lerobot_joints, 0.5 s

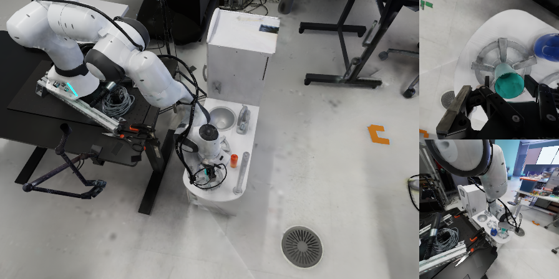R joints -17 73 3 -86 -9 159 -38, 613 -144 69, 0 1 -100, -49 87 0, 63. Camera 760 -675 1266, -14 50 -85, 96 27 0
{"j1.pos": -17.1, "j2.pos": 72.9, "j3.pos": 3.1, "j4.pos": -85.8, "j5.pos": -8.7, "j6.pos": 159.0, "j7.pos": -37.8, "grip.pos": 72}

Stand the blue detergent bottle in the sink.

{"j1.pos": -16.2, "j2.pos": 56.2, "j3.pos": 2.9, "j4.pos": -103.7, "j5.pos": -8.9, "j6.pos": 160.1, "j7.pos": -35.9, "grip.pos": 80}
